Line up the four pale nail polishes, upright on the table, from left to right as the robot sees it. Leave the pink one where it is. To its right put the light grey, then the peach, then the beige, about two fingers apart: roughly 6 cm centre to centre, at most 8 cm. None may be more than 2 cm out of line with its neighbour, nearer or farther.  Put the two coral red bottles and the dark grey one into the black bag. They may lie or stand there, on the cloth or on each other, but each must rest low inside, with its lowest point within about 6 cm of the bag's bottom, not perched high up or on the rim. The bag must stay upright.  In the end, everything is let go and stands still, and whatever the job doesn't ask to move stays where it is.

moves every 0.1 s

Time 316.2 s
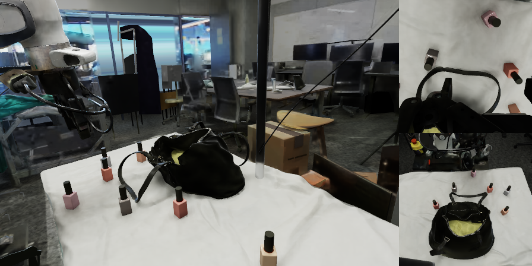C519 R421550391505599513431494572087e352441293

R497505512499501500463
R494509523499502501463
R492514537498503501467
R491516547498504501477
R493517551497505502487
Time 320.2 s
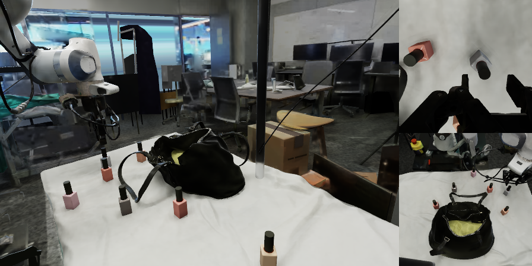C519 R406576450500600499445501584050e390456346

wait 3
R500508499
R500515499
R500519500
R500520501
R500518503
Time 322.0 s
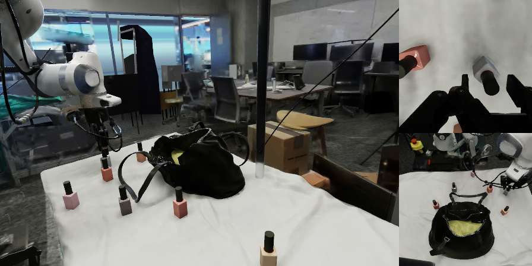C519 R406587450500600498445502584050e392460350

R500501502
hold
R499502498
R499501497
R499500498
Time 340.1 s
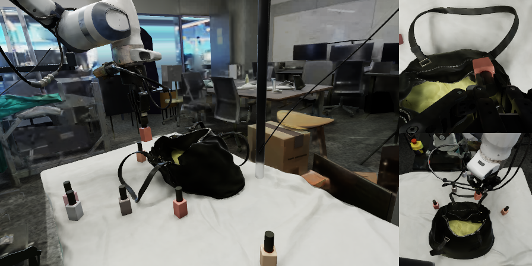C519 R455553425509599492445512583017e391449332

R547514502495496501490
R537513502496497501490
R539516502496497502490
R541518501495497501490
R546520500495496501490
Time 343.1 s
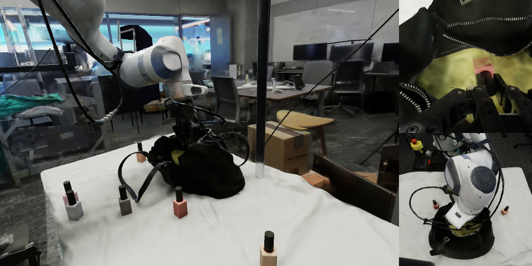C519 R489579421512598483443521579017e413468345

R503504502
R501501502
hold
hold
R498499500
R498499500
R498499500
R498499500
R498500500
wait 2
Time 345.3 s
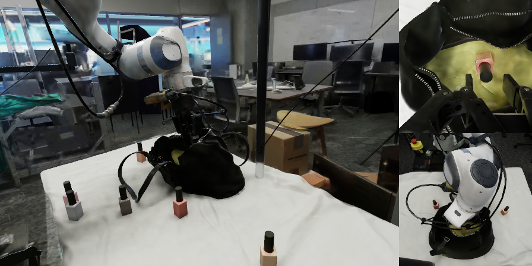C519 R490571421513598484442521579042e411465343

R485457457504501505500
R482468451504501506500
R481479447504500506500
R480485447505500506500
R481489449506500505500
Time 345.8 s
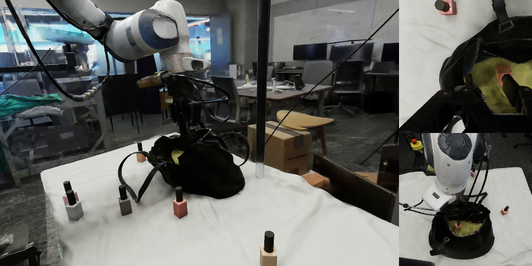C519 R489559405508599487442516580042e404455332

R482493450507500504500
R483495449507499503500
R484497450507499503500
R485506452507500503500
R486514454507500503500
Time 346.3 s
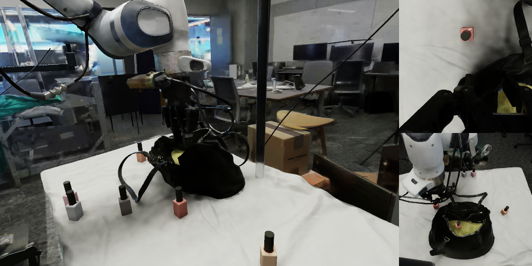C519 R486559387504600491441509580042e398448323

R488519458507500503500
R489525467507500502500
R491525477507501502500
R492524485506501501500
R493520490505501501500
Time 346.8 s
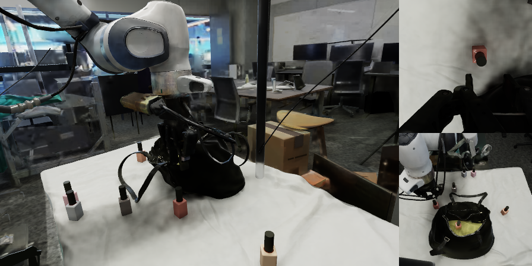C519 R484568377501600495441504580042e397447320

R496513494505501500500
R498512497505501500500
R499511498504501500500
R500512498504501500500
R500513499504501500500
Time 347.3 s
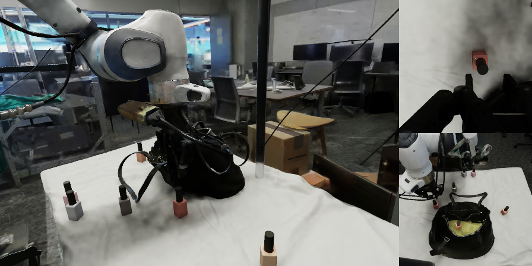C519 R483572376500600497441503580042e397447320

R501513499504501501500
R501513499503501501500
R502512499503501500500
R502509500503501500500
R502506500503501500500
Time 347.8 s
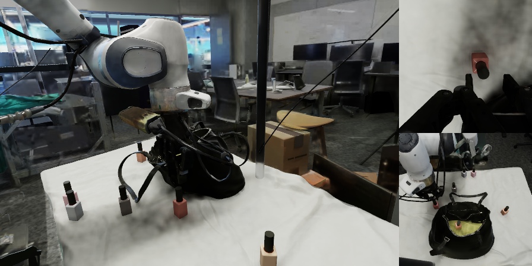C519 R482575376500600497440502580042e399448320

R502504499503501500500
R502503499503501500500
R502502499503501500500
R502502499503501500500
R502502499
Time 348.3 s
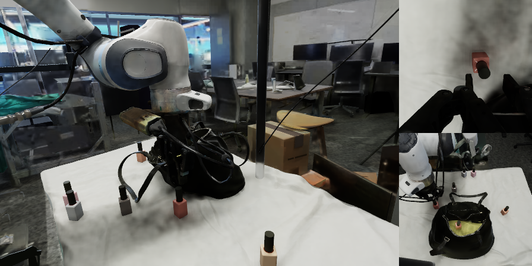C519 R483576375500600499441501581042e399448320

R501502500
hold
hold
hold
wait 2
R499508501500500500508
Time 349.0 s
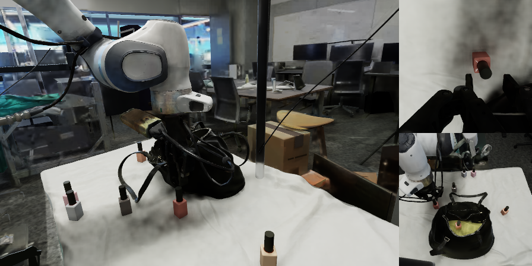C519 R483576375500600500441500581043e399448320

R499515501500500500508
R499520501500500500506
R500520500
R500517500
R501513500
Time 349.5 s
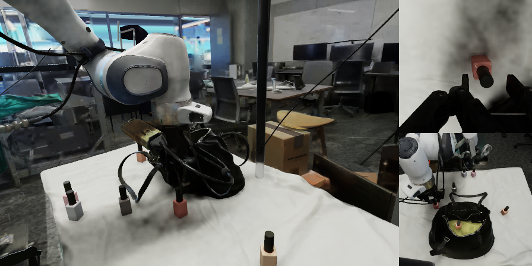C519 R483583376499600500441499581050e402450322

R501511500
R501510499
R501509499
R501508499
R501505499
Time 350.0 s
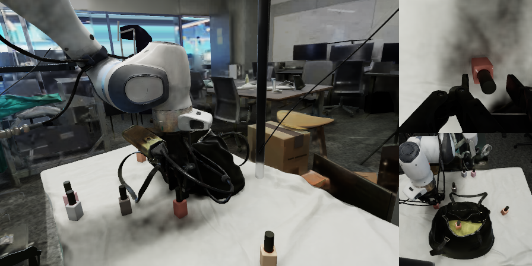C519 R482586376499600501441499581050e404451323

R502503499
R502501499
R502500499
hold
hold
hold
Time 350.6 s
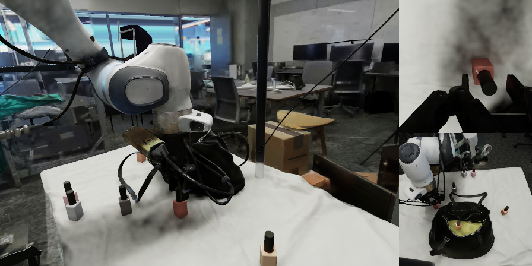C519 R483587376499600501441499581050e404451323

hold
hold
hold
R501500499499500499460
R501500500499500499460
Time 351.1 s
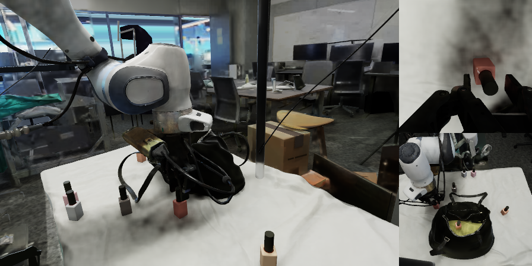C519 R483587375500600500440500580041e404451323

R500500500500501500460
R500500500500501500464
R500500500500501500474
R500500500500501500482
R500500500500500500483
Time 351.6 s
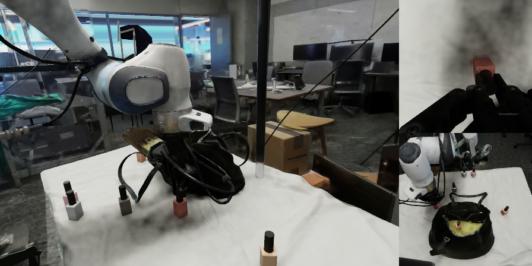C519 R483587375500600500441500581017e404451323

R500487500500500500483
R500474501
R500454502500499500490
R497436503500497501490
R494422506500495501490
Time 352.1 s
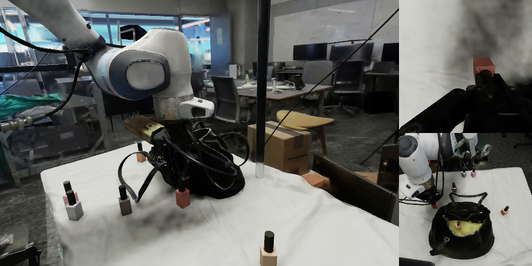C519 R485577376501600500441501581017e400449321

R492415510500494502490
R490416518500492502490
R489420526501491503490
R488434541501491503490
R488447552501491504490
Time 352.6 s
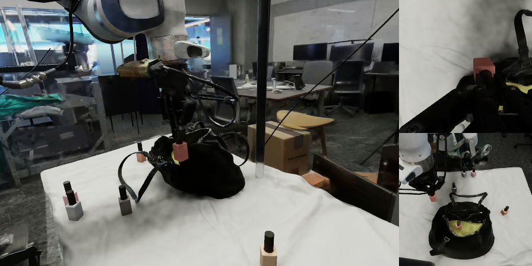C519 R485549385504600499436503577017e391445318

R489470557501491504490
R492488556501493504490
R495502554500495505490
R498506538500497505490
R500510537499497504490
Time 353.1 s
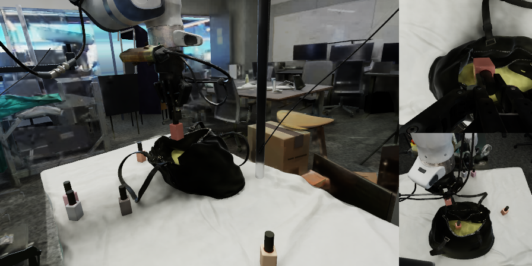C519 R482544403502600501430501572017e395447324

R500512538499496503490
R499513543499495503490
R498509534499496503490
R499512535499496502490
R500515535499496502490
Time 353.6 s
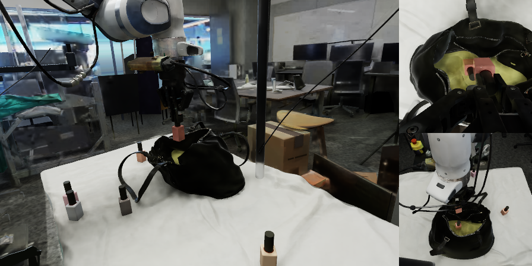C519 R481550416502600501427501568017e401452331

R500518540499496502490
R500514532499497502490
R500520531499497502490
R501524530499497502490
R501529533500496502490
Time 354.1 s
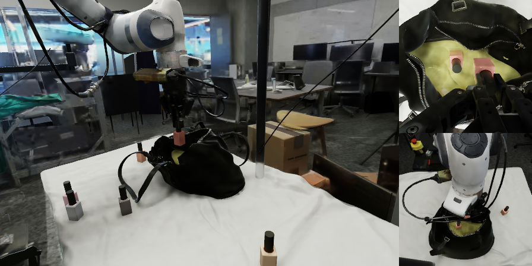C519 R480558426501600499424501565017e406458338

R501522527500497501490
R502524524
R503523519501498501490
R503522516
R503520514
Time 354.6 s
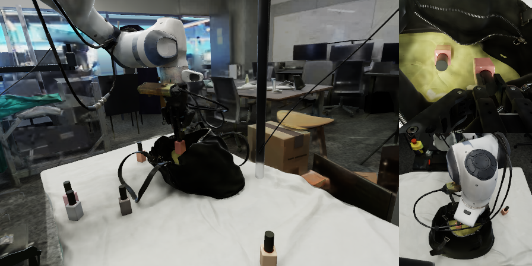C519 R480569433500600499423501564017e410465343

R503513512
R502510510
R502508508
R502507507
R502507506
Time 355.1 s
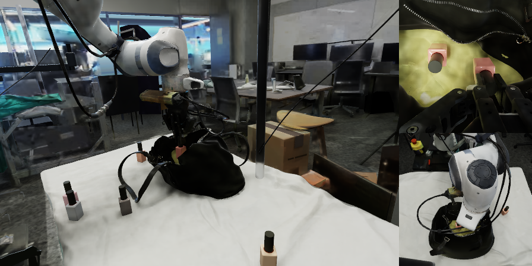C519 R480574434500600499423501563017e412467345

R502507506
R502507506
R502508506
R502505505
R502502505
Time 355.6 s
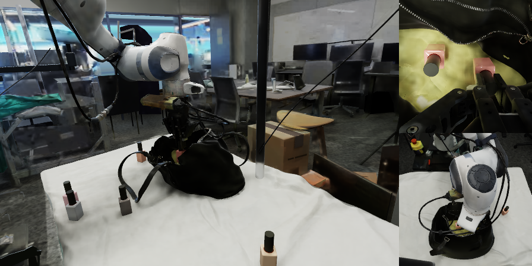C519 R480577435500600499423500563017e413469346

R502499504
R502499504
R502499504
R502499504
R502499504
R501499503
R500500503
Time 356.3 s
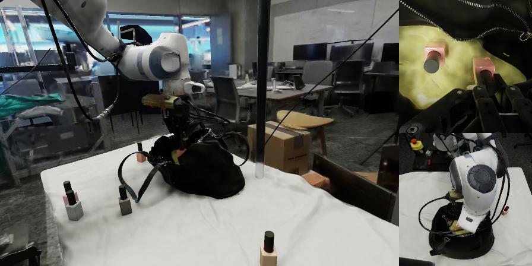C519 R481577436500600500423500563017e413469346

hold
hold
hold
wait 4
R499500498
R499500498
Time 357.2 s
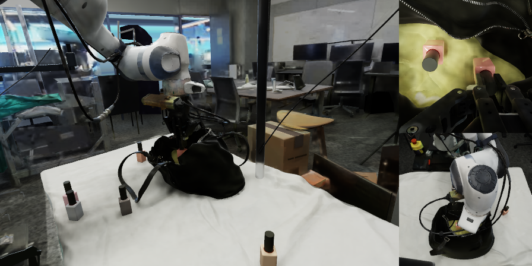C519 R481577436500600500422500563017e413470346

R499500498499499500525
R499500498499499500525
R499500498500500500524
R500499498500500500516
R499487499500500500506
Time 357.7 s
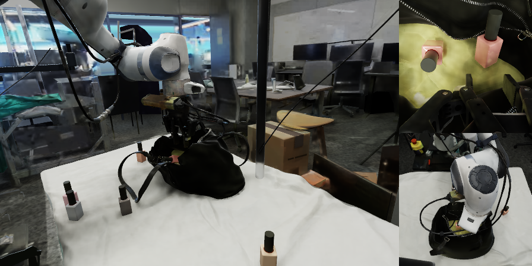C519 R480577436500600500422500563042e413469346

R497475499
R485462506500502500500
R473452512500505500500
R462459517500508500500
R455470521500510500500
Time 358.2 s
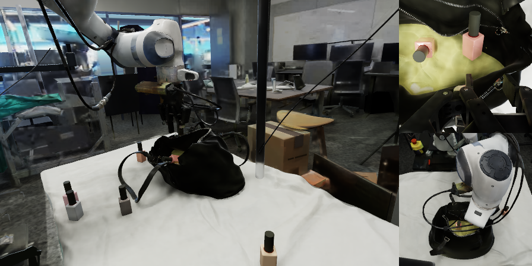C519 R475566441501600500424500565042e410467346

R453483521500510500500
R453495519500510501500
R454502517500510501500
R455504515500511501500
R456506515500511501500
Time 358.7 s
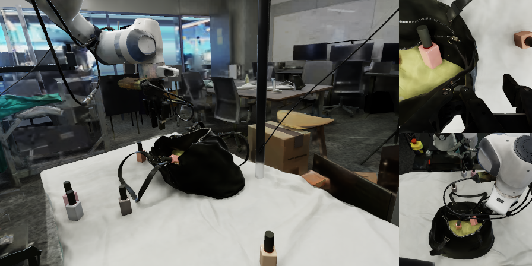C519 R458565451500600499432501573042e404465349

R456507517500511500500
R457508518501511500500
R462511517501510500500
R469514515502509500500
R477515512502508499500
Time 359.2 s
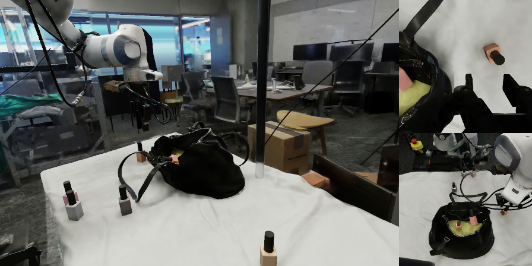C519 R443568457499600498440501580042e400466353

R483514510502507499500
R490511507502505499500
R494510505502504499500
R497510504502503499500
R497511503502503498500
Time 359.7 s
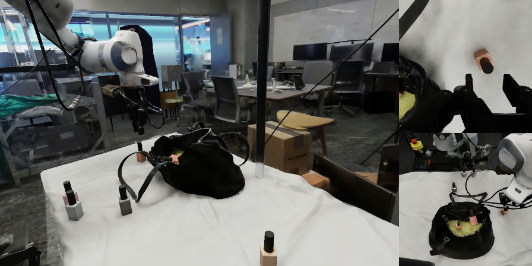C519 R439572460499600498443501582042e399467354

R497511503502503498500
R496511503502502498500
R497511503502502498500
R498510502501502498500
R500507501501502498500
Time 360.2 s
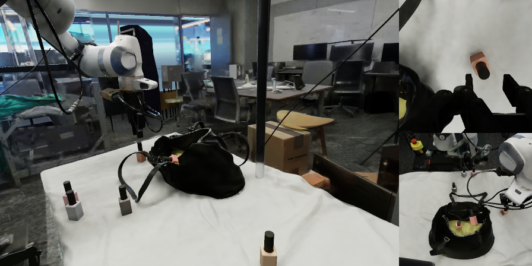C519 R437575460498600498443500583042e400468356

R501505501501502498500
R502503501502502498500
R503501501502502498500
R503501501502502498500
R502501500502502498500
